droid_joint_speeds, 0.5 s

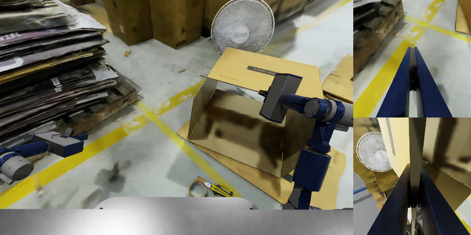R joints -75 92 102 -124 2 82 94, 650 -356 471, 83 -9 -55, -52 25 -82, 4. L joints -76 -52 105 -117 -23 44 -11, 559 422 282, 70 -25 -67, -34 -94 -1, 0. Torso joints 11. Base. Camera 117 1 925, 66 0 -75, 0 -100 0

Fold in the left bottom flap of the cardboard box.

[0.61, 0.07, 0.08, 0.07, -0.17, 0.66, -0.11, 1.00, 0.00, 0.00, 0.00, 0.00, 0.00, 0.00, 0.00, 1.00, 0.000, 0.000, 0.000, 0.000]
